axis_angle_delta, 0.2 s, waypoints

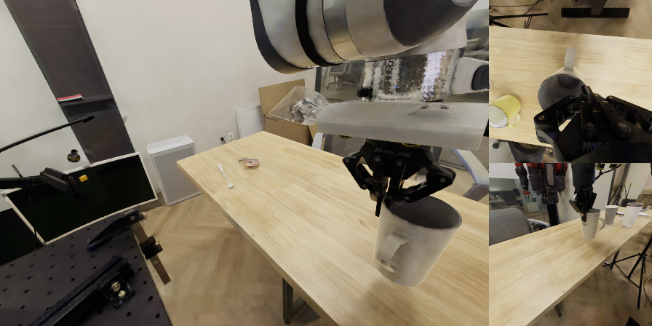R 487 -120 152, -2 -9 -100, -1 100 -9, 6. Camera 179 -175 385, 53 70 -47, 76 -64 -10

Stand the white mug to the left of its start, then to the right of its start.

position: 0.8 -3.5 -0.8; rotation: 0.70 -0.69 -0.16 1.8; gripper: 0.0
